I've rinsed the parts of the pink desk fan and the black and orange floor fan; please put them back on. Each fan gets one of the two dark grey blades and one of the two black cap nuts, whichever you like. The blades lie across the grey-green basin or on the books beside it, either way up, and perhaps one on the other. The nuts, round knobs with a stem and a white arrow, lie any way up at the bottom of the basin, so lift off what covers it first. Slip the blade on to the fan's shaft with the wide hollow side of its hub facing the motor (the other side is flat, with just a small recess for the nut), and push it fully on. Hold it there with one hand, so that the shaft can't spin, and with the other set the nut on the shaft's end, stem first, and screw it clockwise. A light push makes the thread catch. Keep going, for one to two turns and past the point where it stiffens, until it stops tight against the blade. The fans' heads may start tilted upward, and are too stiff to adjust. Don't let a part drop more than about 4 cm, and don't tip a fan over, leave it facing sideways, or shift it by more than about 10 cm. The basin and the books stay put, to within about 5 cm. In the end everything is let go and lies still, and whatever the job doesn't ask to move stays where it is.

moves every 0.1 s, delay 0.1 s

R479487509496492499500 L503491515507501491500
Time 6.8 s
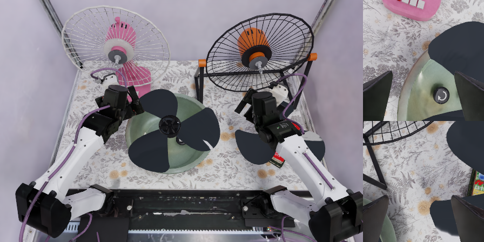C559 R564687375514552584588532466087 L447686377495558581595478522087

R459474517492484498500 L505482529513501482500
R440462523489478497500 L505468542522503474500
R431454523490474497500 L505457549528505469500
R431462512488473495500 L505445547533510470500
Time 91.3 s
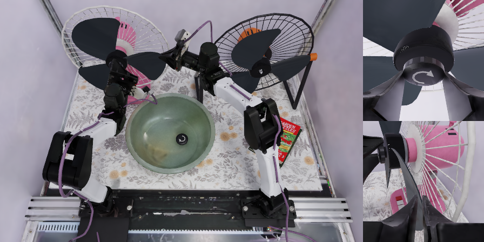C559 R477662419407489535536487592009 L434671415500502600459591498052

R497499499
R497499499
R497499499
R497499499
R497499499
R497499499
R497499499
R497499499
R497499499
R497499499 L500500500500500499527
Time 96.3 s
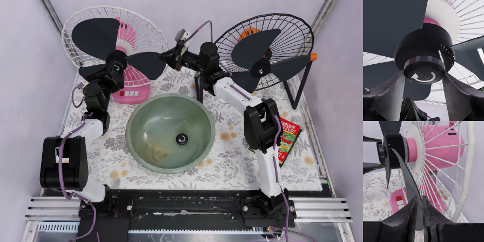C559 R477662419407489535536487592009 L433670415501501600463407501052

R497499499 L500500501500500501460
R497499499 L500500501500500501460
R497499499 L500500506500500524490
R497499499 L500500508501500547490
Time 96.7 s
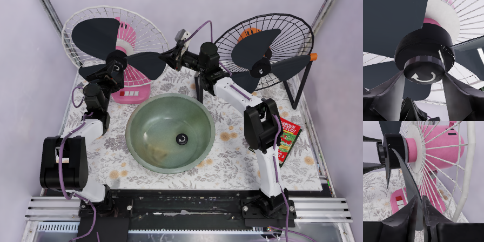C559 R477662419407489535536487592009 L433670415501501600464407501052

R497499499 L500500508501500566490
R497499499 L501500507500500577490
R497499499 L501500505500499582490
R497499499 L499500504500498585490
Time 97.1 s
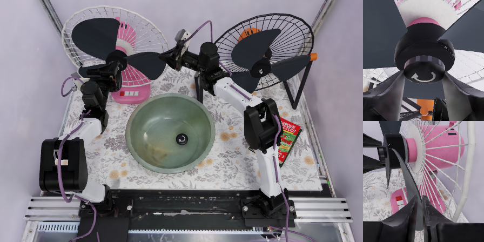C559 R477662419407489535536487592009 L434669414502499600516401498052

R497499499 L499500503500498587490
R497499499 L499499502500498588490
R497499499 L499500501500499589490
R497499499 L499500501500499590490
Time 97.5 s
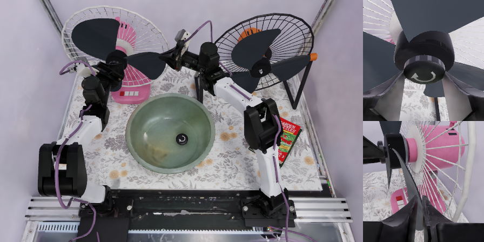C559 R477662418407489535536487592009 L434669415502499600579439498052

R497499499 L499500502500500590490
R497499499 L499500502499500592490
R497499499 L499500503499500595490
R497499499 L499499505499500596490
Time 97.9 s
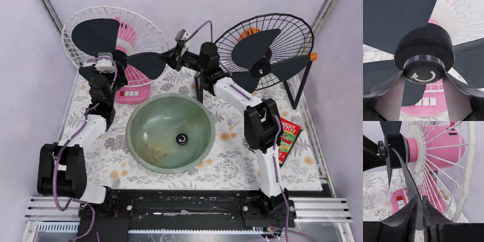C559 R477662418407489534536487593009 L435670415501499600600506499052

R497498499 L500500500500500500490
R497497499 L500500500500500500490
R497495499 L501500500500500492490
R497496499 L503500500
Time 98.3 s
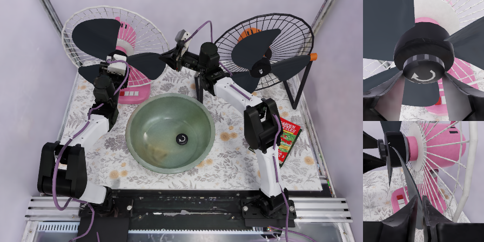C559 R477663418407490534535488593009 L435670414501500600594533499052

R497496499 L503500500500501497490
R497496499 L502500500500501506490
R497496499 L503500501500501514490
R497496499 L503500501500500522490
R497496499 L502501503500500528490
R497496499 L503501504500500533490
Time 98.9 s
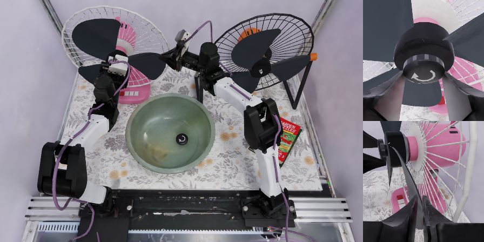C559 R477663418407490534535488593008 L435670414501500600593537499052

R497496499 L503501505500500537490
R497494499 L503501504500500539490
R496492499503502502492 L503501503500500541490
R496490499503502502492 L504501503500501533490
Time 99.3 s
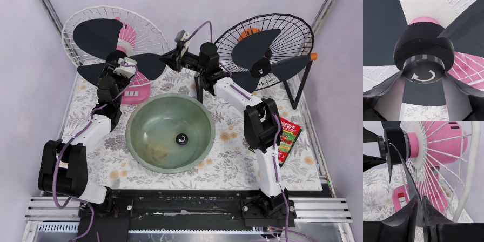C559 R477664419406491534535489593008 L435671415500500600583556500052

R496489499503502502493 L504501503499501525490
R496489499503502502493 L504501503499501518490
R497489499503502502493 L504502502499501513490
R496489499504502502493 L500500500500500500490
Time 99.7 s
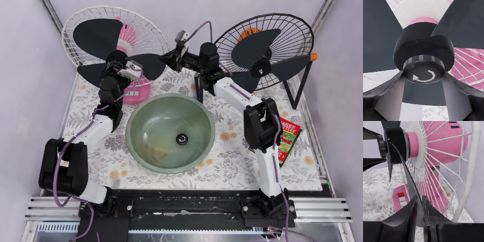C559 R477664419406492534535489593008 L435671415500500600570571500052

R496489499504502502493 L500500500500500500490
R496489499504502502493
R497489499504502502493
R496489499504502502493
R496489499504502502493
R496489499504502502493
R496489499504502502493
R496489499504502502493
R496489499504502502493
R496489499504502502493
R496489499504502502493
R496489499504502502493 L501500500500500508490
R496489499504502502493 L501501501500500517490
R496489499504502502493 L501501502500499525490
R496489499504502502493 L501501503500499531490
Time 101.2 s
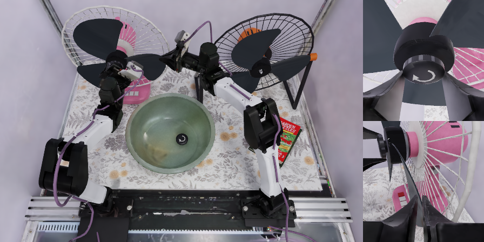C559 R477665419406492534535489593008 L435671415500500600569572500052

R496487499504502503493 L502502503499499536490
R496485499505502503493 L500500500500500500490
R497482498506502504493 L500500500500500500490
R496481498506502504493 L501500500500501496490
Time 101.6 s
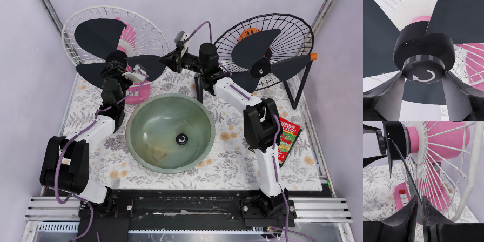C559 R477666419406494534535491593008 L435671415498499600555583502052

R496481498506502504493 L501500500500501497490
R496481498506502504529 L501500500500501497523
R496481498506502504529 L501500500500501497523
R497482498506502504526 L501500500500501497521
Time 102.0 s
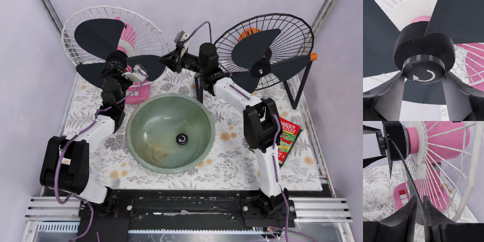C559 R477666419406494534535491593010 L435671415498499600555583502052

R504486503505502502500 L501500500500501497500
R510491507503503501500 L501500500500501497500
R510494506 L500500500500500497500
R509496505
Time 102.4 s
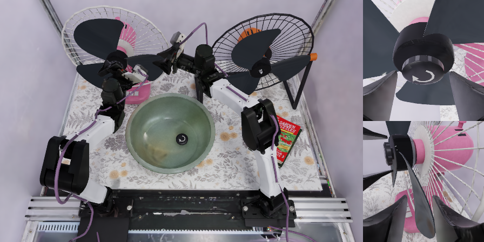C559 R473663416406489533535488593036 L435671415499499600556583501074

R512497501 L499500495
R513498497 L499500490
R519499490 L499500480
R525501485 L499497471
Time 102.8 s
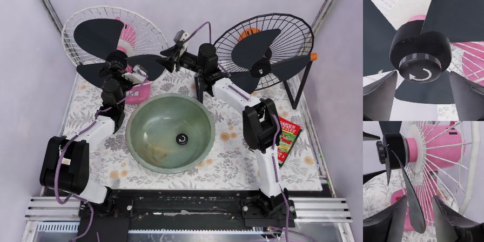C559 R476663419407489536537488592036 L435673414499500600557582500074

R528500475497500496511 L499489463502501492500
R527498469494501493511 L499486459503503485500
R517505463488502486518 L498486465502505474500
R508517462483503480511 L500490472500507467500
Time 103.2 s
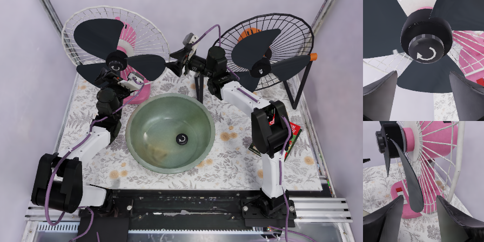C559 R485663415408493539540490591048 L434669403501497600564577502074

R503535462479503473518 L502494482498509461483
R500553461476504468512 L502500487496510459483
R503560455475503464519 L504501489494511458470
R509557450475502462512 L507499489494512457481
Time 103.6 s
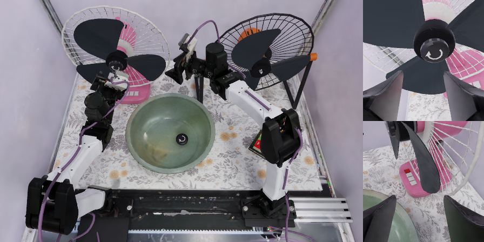C559 R486664407410512542542494591067 L434663398506491599584554500058

R518553443476501461508 L509494488494513457487
R523550438477499460500 L510488487495514456500
R526554435476498459500 L509489491496510468500
R528558433475498458500 L508491494498507480500
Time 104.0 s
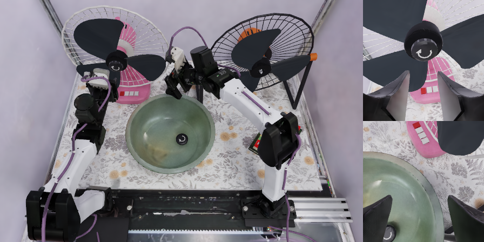C559 R487678394423552538544499590078 L434661394512492599599511489039

R525565438475499458500 L507493498499504490500
R522577443473500457500 L503494499499502496500
R521587448472501455500 L502493500
R522588451472502454500 L501493500
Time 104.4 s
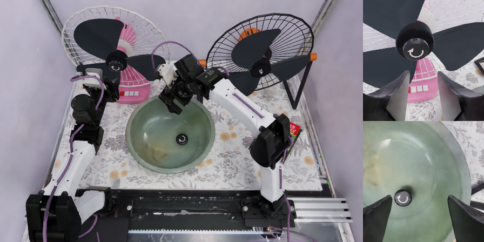C559 R490690380445580526543500590078 L436661393516492598599498484039

R524579455475503456500 L500492500
R525571458477504459500 L499494500
R526557464480504465500 L499497499
R526545468483503470500
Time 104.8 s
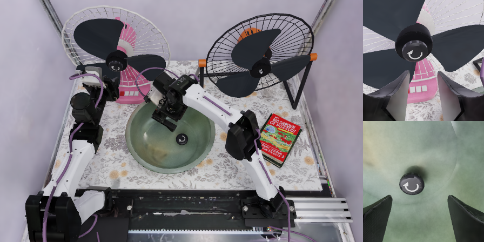C559 R490710372474596511544502590078 L436660393516492598599497484039

R524528474487502478500 L499498500
R520514477490501485500
R516505480492501490500
R512503482493500492500
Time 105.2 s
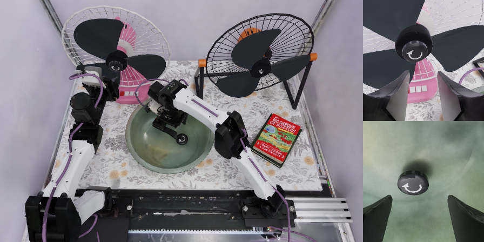C559 R493721369493600502547501588078 L436659393516492598599497484039

R510503483494500493500
R510504483494500493500
R509505485494499494500
R508505488495499495500
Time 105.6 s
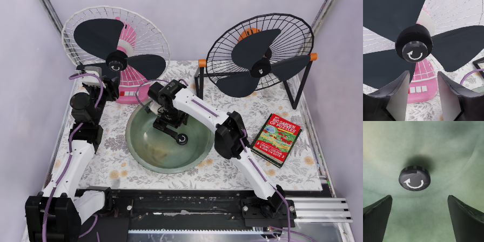C559 R494720367496600500548502588078 L436659393516492598599497484039

R506505492496500496500
R504505495497500497500
R502505497
R500502499
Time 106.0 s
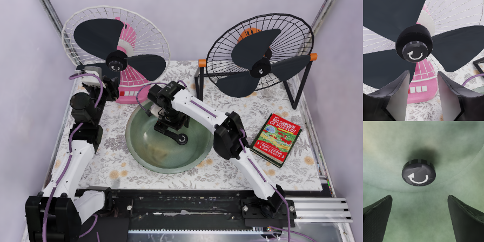C559 R496721365501600496548503588078 L436659393516492598599498484039

R498499501
R498498501
R498498501
R498498501
R498498501
R499498501
R499498502
R499498501
R499498502
R499498502
R499498501
hold
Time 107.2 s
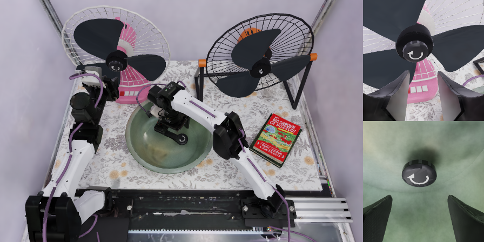C559 R496722364501600496548503588078 L436659393516492598599498484039

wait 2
R500502500
R500506499
R500507499
R501509498
R501508498
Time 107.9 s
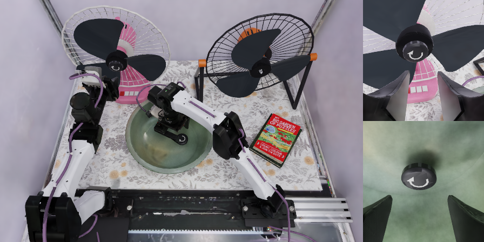C559 R496723365501600496548503588078 L436659393516492598599498484039

R500506498
R500506497
R500504497
R500503497
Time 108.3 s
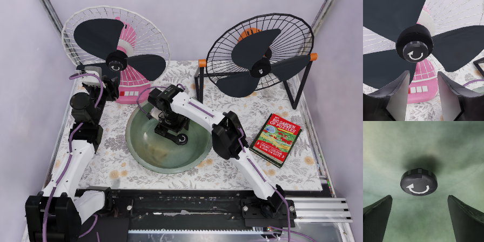C559 R496727364502600495548503588078 L436659393516492598599498484039

R500502497
R499501499502500503500
R500500498
R500500498
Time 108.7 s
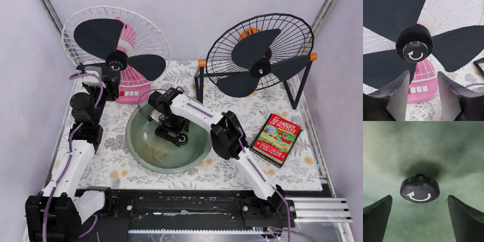C559 R497730364502600495547503588078 L436659393516492598599498484039

R498499500502500502500
R498498500502500502500
R499500500
R500502499
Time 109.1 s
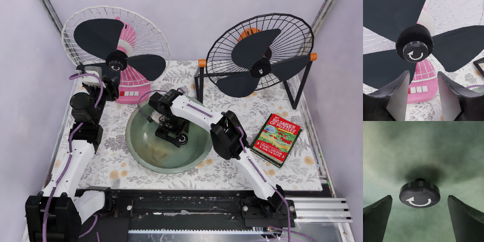C559 R496731364501600496547503588078 L436659393516492598599498484039

R501503498
R501500498
R501498498
R501497498
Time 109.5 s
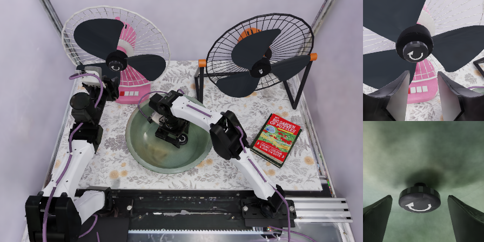C559 R496733364501600496547503588078 L436659393516492598599498484039

R502497497
R502497497
R501495498
R499493500
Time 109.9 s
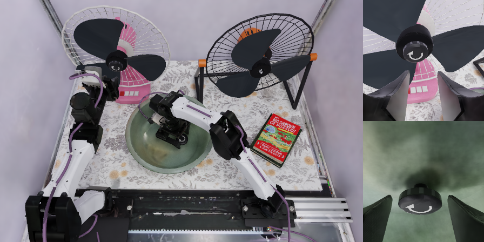C559 R497734363502600496547503588078 L436659393516492598599498484039

R499494500
R500497500
hold
R501503499
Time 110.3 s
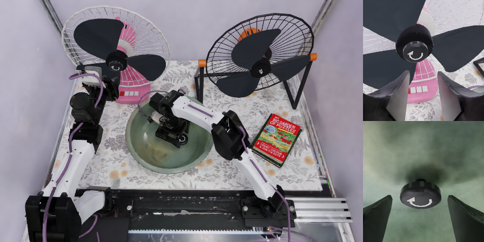C559 R496731364500600497547503588078 L436659393516492598599498484039

R501503499
R500503500
R500502500
R500502500
R500502500
R500502500
R500502500
R500502500
R500502500
R500502500
R500502500
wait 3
R500502500500500500460
R500502500500500500460
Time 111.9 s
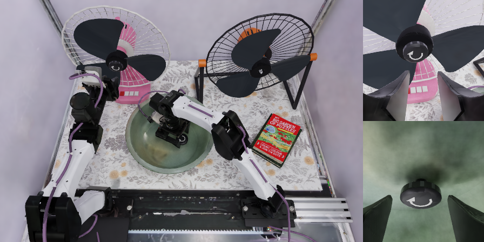C559 R496732363500600497547503588073 L436659393516492598599498484039

R500502500500500500460
R500502500500500500460
R500502500500500500460
R500502500500500500460
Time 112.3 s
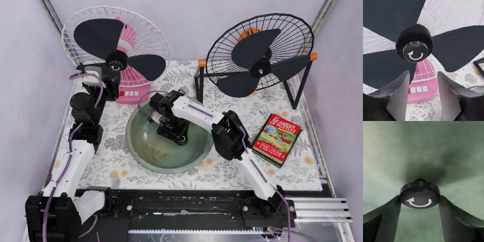C559 R496732363500600497547503588053 L436659393516492598599498484039

hold
hold
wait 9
R501485501 L521494507499509499500
R501469503501498500490 L542487514498517497500
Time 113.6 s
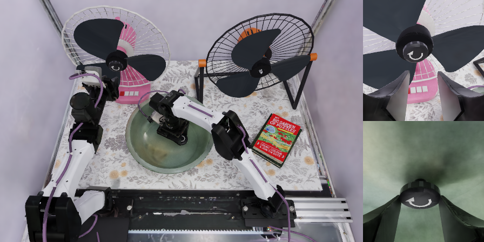C559 R496732364500600497547502588053 L436659393516492598599498484039

R507447505503495502490 L562482518497524496500
R513429508506491503490 L573484516496528496500
R525419507510487504490 L577490511494530496500
R533407508514483506490 L576493508492530496500
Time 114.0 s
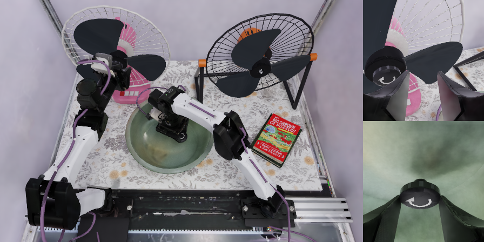C559 R496725364499600498544502590053 L452652399536490593593497464039

R544403510519480508490 L577496504492530496500
R553408509522477507490 L578496500492530496500
R559427513526475505490 L579499496492530497500
R557441520531473505490 L578499494492529497500
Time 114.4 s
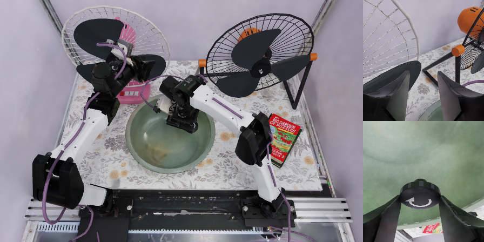C559 R508701364492599511529492595053 L474648403560492579579493439039

R552457532536473505490 L578501491493529498500
R545464543540474505490 L577503488493529498500
R538468554544477504490 L576506487495528498500
R532470561546479503490 L576507487498526498500
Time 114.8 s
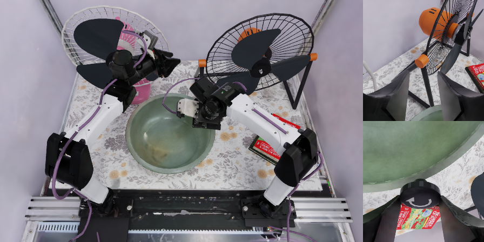C559 R528694366485594532508469595053 L498646403580492560559489420039

R530469564548482501490 L573508495507521497500
R530464565550485500490 L570507503515516494500
R532457561552488497490 L561506509519509493500
R534450556553490495490 L554505512520504492500
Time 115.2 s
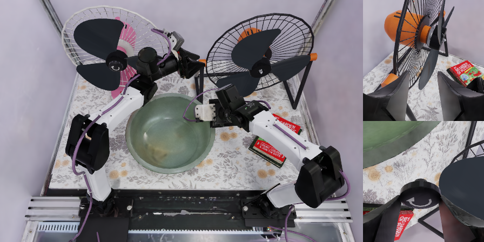C559 R541697378479580557493441580053 L520651403590488541540492409039

R538443548553493492490 L541499509516501493500
R542438541553495489490 L531493507513499494500
R544433531553498487490 L517488503509498495500
R546430523553500484490 L508488502506497497500
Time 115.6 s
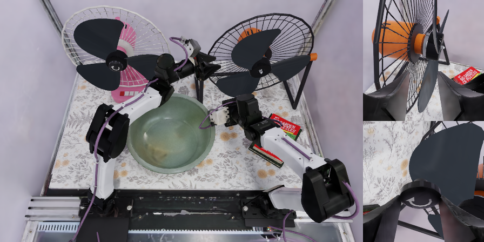C559 R556697387482557580483418554053 L533655406592480534535502406039

R543428516551502483490 L503492500503497498500
R542425512549503482490 L503496500
R530428515542502485490 L503498500
R520434518535502488490 L503499500
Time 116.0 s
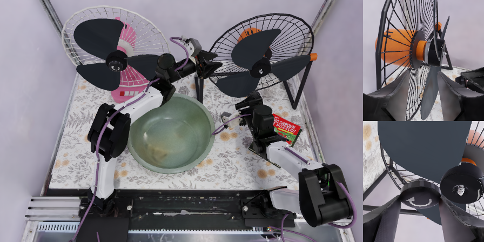C559 R571692391492530595469409526053 L534653406591477534536505407039

R508445515526500492490 L503499499
R502455509520499495490 L503499499
R501458504516499497490
R501463503514499498490
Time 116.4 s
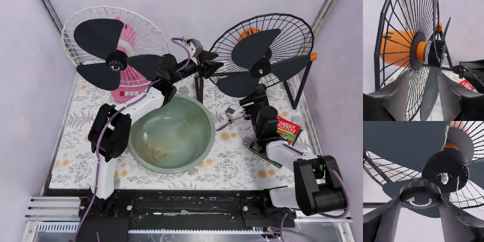C559 R574686395495516599462408512053 L535653406590476536538505408039

R502468502511499499490
R502470502511500499490
R501473502509500500490
R500477502508500500490
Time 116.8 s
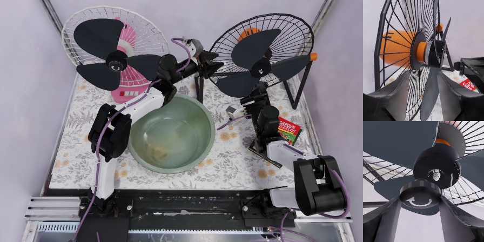C559 R574683395494511599460408508053 L535653406590476536538505408039

R500482502506500501490
R500486501504500501490
R500491501
R500497500
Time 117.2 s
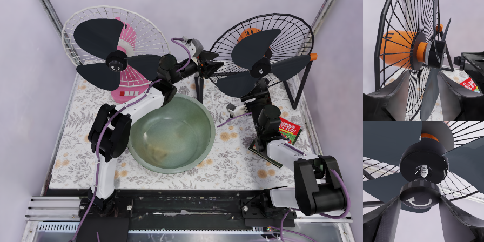C559 R574678396494505600460408502053 L535653406590476536538505408039

hold
R500502499
R500503500
R500503500
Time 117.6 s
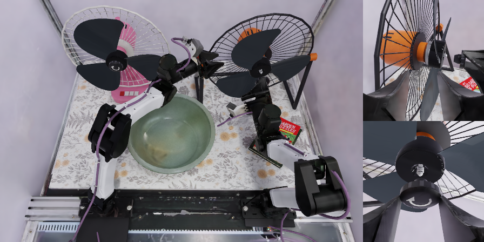C559 R574677396494504600461408501053 L535653406590476536538505408039

R500504500
R500504500
R500504500
R500503500
R500503500
hold
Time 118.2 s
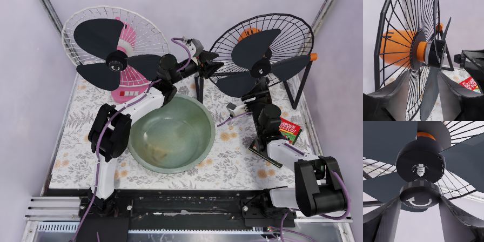C559 R574677396494504600461408502053 L535653406590476536538505408039

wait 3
L502499500499501500500
L505498500498501499500
L507497500497501499500
L509500500496501499500
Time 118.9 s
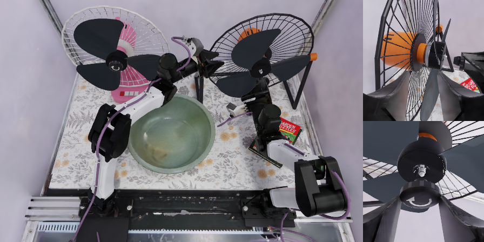C559 R574677396494505600460408502053 L535651406590475536538505408039

L511505501493501499500
L513509501492501499500
R501500502 L513511502491500499500
R502499504 L513512503491500500500
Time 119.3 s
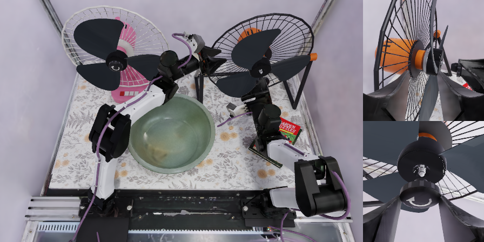C559 R574677396494505600460408502053 L537648406590474534537504407039

R502499505 L512512504491499500500
R502498507 L512510505491499499500
R503499508 L512510505491499499500
R502501509 L512511505491499499500
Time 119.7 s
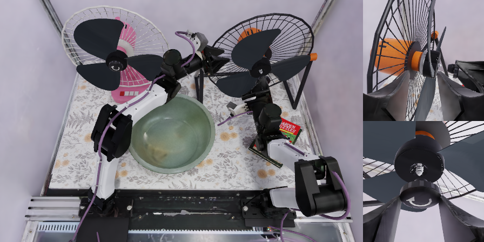C559 R574676396495504600461408501053 L539647405590475535536500407039

R502504509 L513512505491499499500
R500506508 L513511504491499499500
R500506507 L512511504491499499500
R500506507 L512510504491499499500
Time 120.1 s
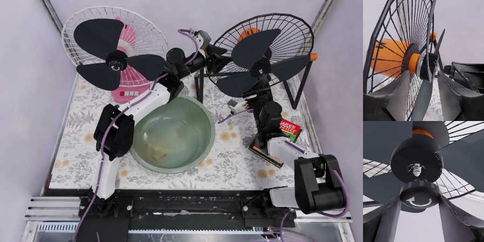C559 R575675398495503600461408501053 L542646406590475536536496407039

R500505508 L512510505491499499500
R500505508 L512510505491499499500
R500505506 L513511504491499499500
R500505505 L513511504491499499500
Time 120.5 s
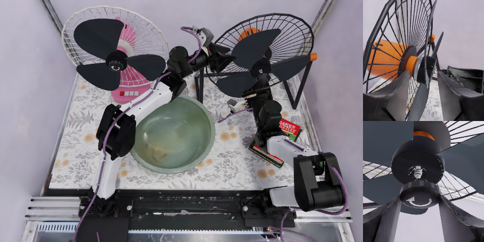C559 R575676399495504600461408501053 L544645406590475536536492407039

R500504504 L512511504491499499500
R500504504 L510512504492499500461
R500504504 L507513504493499500461
R500503503 L505513504494499501475
